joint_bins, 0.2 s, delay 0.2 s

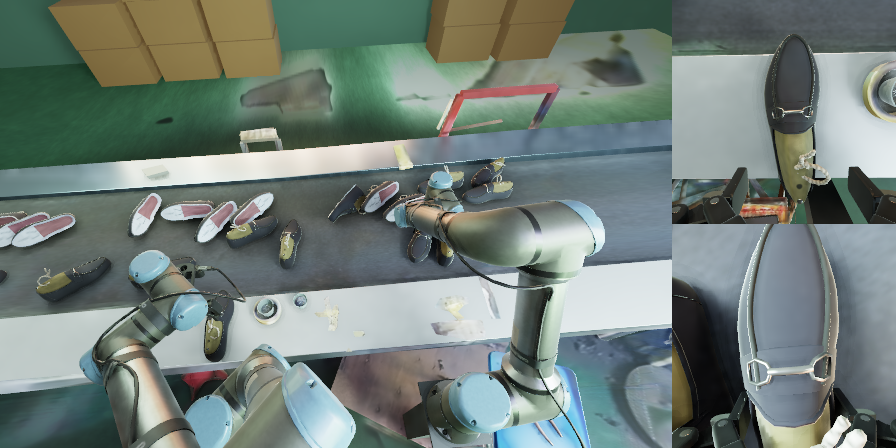R joints -85 -123 -99 -48 88 213, 633 -397 -6, -1 0 -100, 47 88 0, 72. L joints -45 -61 -138 -72 92 45, 276 406 140, 0 0 -100, 0 -100 0, 87. Camera -69 3 978, 63 -2 -78, -8 -100 -3

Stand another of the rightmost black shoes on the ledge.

128 132 130 123 128 128 92 128 128 128 128 128 128 254
